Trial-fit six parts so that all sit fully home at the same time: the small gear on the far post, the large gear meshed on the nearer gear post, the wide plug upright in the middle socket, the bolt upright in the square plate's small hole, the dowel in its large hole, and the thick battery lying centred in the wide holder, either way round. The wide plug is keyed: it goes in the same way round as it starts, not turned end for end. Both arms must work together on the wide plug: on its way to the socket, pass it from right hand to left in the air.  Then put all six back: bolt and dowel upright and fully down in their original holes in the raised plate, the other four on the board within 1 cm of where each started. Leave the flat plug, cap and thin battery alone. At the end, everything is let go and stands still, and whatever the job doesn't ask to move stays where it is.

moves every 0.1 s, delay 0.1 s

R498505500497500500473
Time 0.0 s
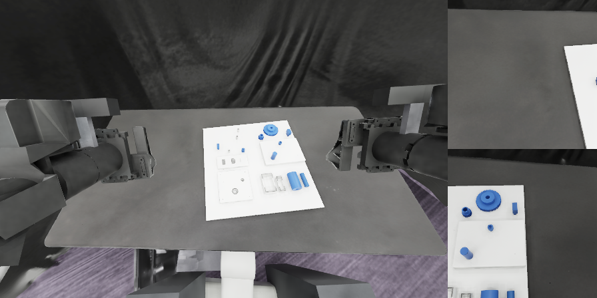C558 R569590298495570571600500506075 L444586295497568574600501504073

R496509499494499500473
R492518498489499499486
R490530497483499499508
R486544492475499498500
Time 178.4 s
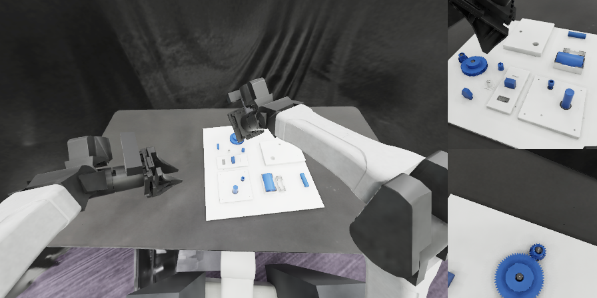C558 R512623342472576559590500544046 L463608296581543541545501411034

R485513531511500506500
R488514525508500504500
R490514519507500503500
R493515513503500502500
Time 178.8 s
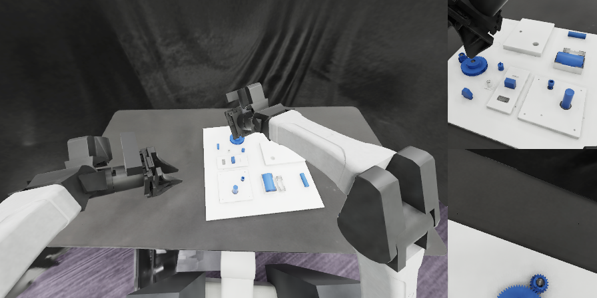C558 R508627349469569565590500544046 L463608296581543541545501411034

R496516508
R498517503499500500500
R499514502
R499514501
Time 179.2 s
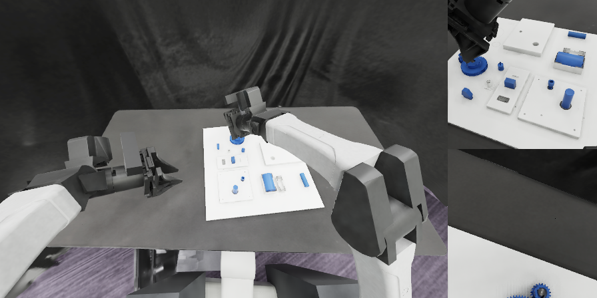C558 R507629351469569565590500544046 L463608296581543541545501411034

R500516500498500499500
R500518499
R500520499497500499500
R500518499497500499500
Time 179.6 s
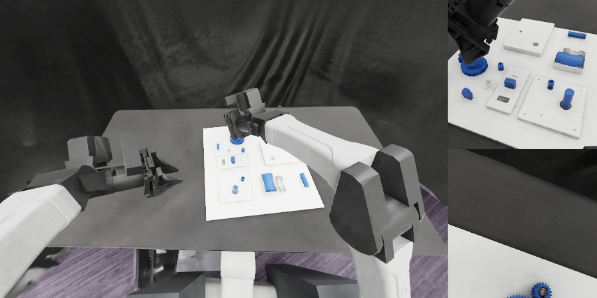C558 R507631350469569565590500544046 L463608296581543541545501411034

R500515499
R500511500
R500508500
R500507500
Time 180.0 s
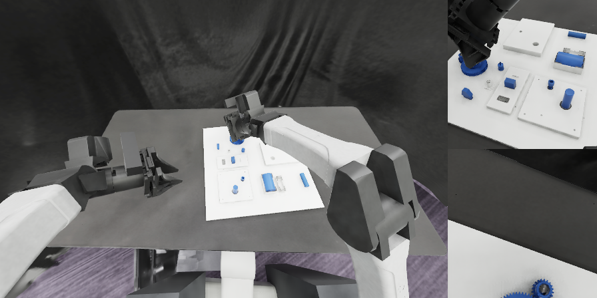C558 R508633350469570564590500544046 L463608296581543541545501411034

R500507500
R500507500
R500505500
R500502500
hold
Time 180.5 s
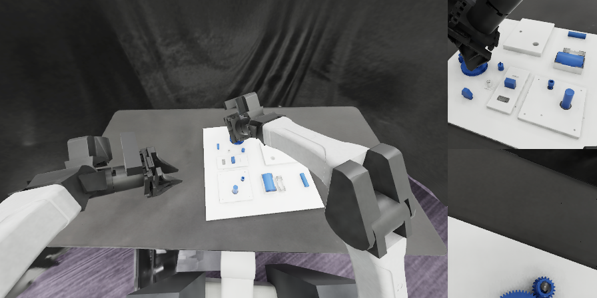C558 R508635350470571563590500544046 L463608296581543541545501411034

R499498501
hold
hold
hold
hold
R500498501
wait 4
R500499501500500500460
R500499500500500500460
R500499500500500500468
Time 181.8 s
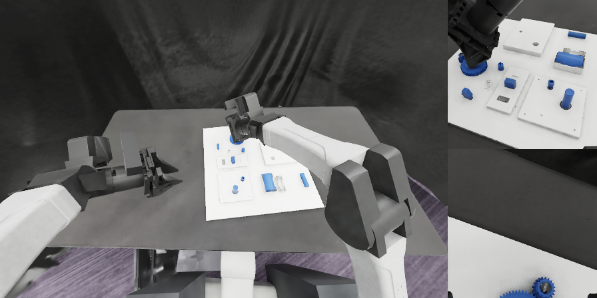C558 R508635350470571563590500544030 L463608296581543541545501411034

R500499500500500500471
R500499500500500500471
R500499500500500500471
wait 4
R500491500501500501490
R500484500502500501490
R500472500504500502490
R500461500506500502490
R500447500508500503490
R500434500510500504490
R514437504509503504490
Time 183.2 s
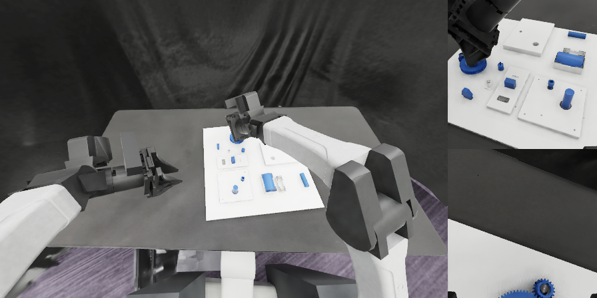C558 R508631350469570565590500544030 L463608296581543541545501411034

R527446508507505503490
R540462510504507502490
R550476512501510501490
R555482512500510500490
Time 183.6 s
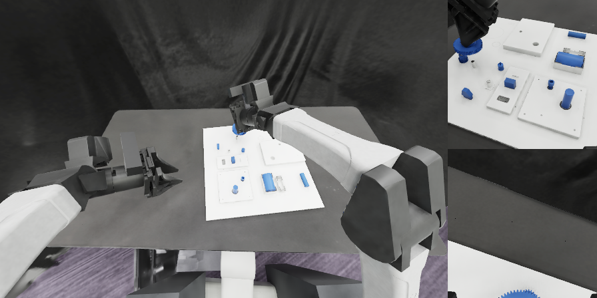C558 R515622354471565570592499539030 L463608296581543541545501411034

R541482505500508500490
R537482502500507500490
R538482502499507499490
R543482503499508499490
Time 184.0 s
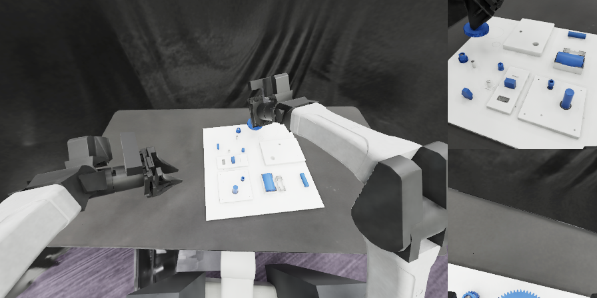C558 R527622359477565572595499530030 L463608296581543541545501411034

R536481501499506500490
R539488504500507500490
R537496505501507500490
R530499504501506500490
